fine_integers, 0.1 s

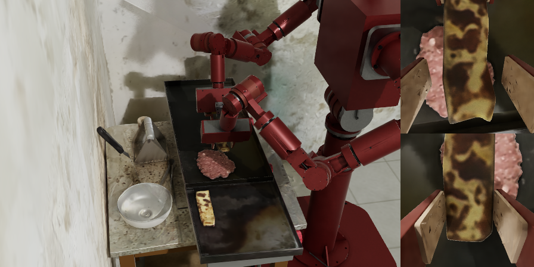R 429 6 158, 2 41 -91, 100 -6 0, 35. L 435 85 167, -3 -49 -87, -100 6 0, 53. Camera 685 1262 1143, -12 -78 -61, -99 15 0
42871,633,15776,-20531,-19241,-4412,3453,43458,8482,16747,18621,-19867,4969,5303

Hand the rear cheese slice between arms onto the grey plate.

42872,633,15779,-20531,-19239,-4413,3028,43405,8384,16520,18657,-19851,4969,4733
